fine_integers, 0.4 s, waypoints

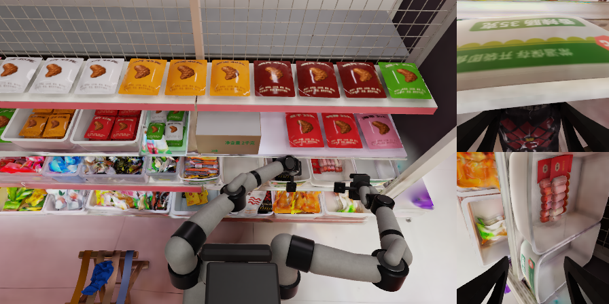R 383 -508 414, 62 0 -79, 79 0 62, 59. L 494 -242 322, 39 12 -91, -6 99 11, 63. Camera -156 21 1486, 54 1 -84, 3 -100 1
38320,-50798,41426,18360,18409,6347,5909,49370,-24192,32230,-531,27324,1616,6303

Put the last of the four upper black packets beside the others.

38411,-50845,41361,18329,18416,6342,6044,48751,-24632,31003,-605,27751,1457,7596
